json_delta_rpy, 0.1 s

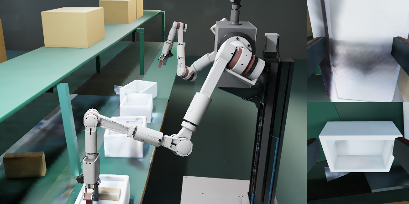R 480 -701 278, 29 -10 -95, 28 96 -1, 78. L 562 713 112, 0 12 -99, 7 -99 -12, 72. Base. Camera 213 1669 872, 13 -93 -34, -99 -14 0

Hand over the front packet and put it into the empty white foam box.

{"left": {"position": {"x": 0.2, "y": -1.9, "z": 0.3}, "grip": 0.89}}
